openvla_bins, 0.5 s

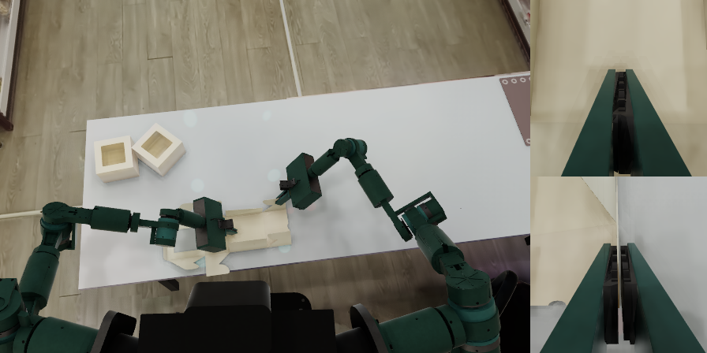R 48 78 1406, -57 53 63, -11 -80 58, 3. L -106 178 1398, 50 27 82, 14 91 -38, 0. Camera 1385, 0 -39 -92

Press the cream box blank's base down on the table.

128 128 128 128 128 128 1 128 130 131 128 128 128 0
